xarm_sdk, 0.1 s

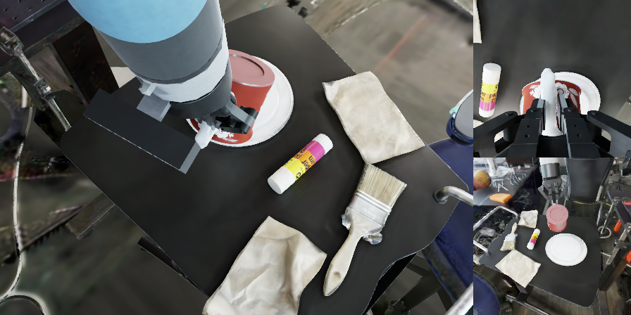R 501 -24 161, -14 25 -96, -97 -21 9, 12. Camera 691 -188 541, -30 34 -89, 75 66 0
arm.set_servo_cartesian([500.7, -23.8, 160.7, 174.7, 16.1, -79.2])
arm.set_gripper_position(123)

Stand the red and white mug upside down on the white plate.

arm.set_servo_cartesian([471.4, 17.5, 104.4, 176.3, 35.0, -73.4])
arm.set_gripper_position(0)
